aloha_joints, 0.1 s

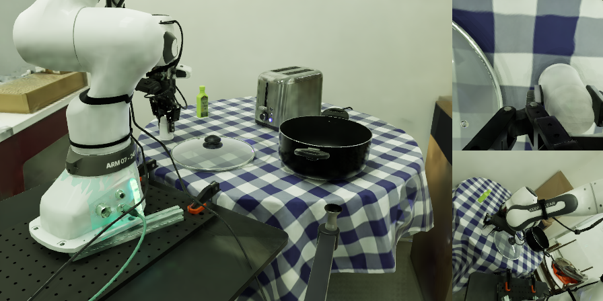R joints 27 22 2 -139 -5 161 45, 422 241 41, 0 0 -100, 18 98 0, 41. Camera -436 -595 471, 75 53 -39, 58 -82 0
[0.478, 0.383, 0.028, -2.430, -0.086, 2.816, 0.783, 0.49]

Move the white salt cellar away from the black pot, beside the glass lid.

[0.501, 0.423, 0.018, -2.399, -0.094, 2.822, 0.816, 0.01]
